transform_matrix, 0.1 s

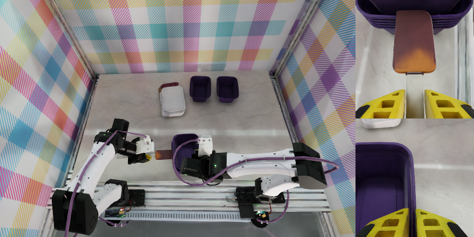R 160 -48 141, 72 9 -69, 7 -100 -6, 6. L 158 179 122, 5 -62 -79, -100 -6 -1, 16. Camera -159 26 947, 52 2 -85, -1 -100 -4
right matrix: 0.691 0.065 0.720 0.160 0.005 -0.996 0.085 -0.048 0.723 -0.056 -0.689 0.141; gripper: 0.006
left matrix: 0.046 -0.998 0.046 0.158 -0.786 -0.064 -0.615 0.179 0.617 -0.008 -0.787 0.122; gripper: 0.016

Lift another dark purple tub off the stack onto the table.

right matrix: 0.697 0.099 0.710 0.163 0.061 -0.995 0.078 -0.044 0.714 -0.011 -0.700 0.192; gripper: 0.000
left matrix: 0.045 -0.998 0.046 0.158 -0.785 -0.064 -0.616 0.179 0.617 -0.008 -0.787 0.122; gripper: 0.000
